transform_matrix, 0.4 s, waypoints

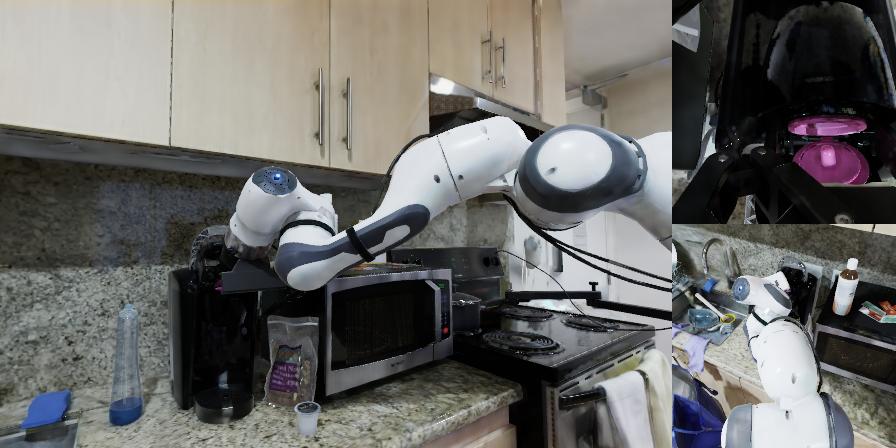R 902 -29 274, 71 -40 -58, 49 87 0, 70. Camera 316 536 375, 48 -88 5, -88 -48 0
matrix: -0.507 0.488 0.710 0.902 0.285 0.873 -0.396 -0.029 -0.813 0.002 -0.582 0.274; gripper: 0.070

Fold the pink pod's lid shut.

matrix: -0.507 0.489 0.710 0.903 0.284 0.872 -0.399 -0.031 -0.814 0.000 -0.581 0.317
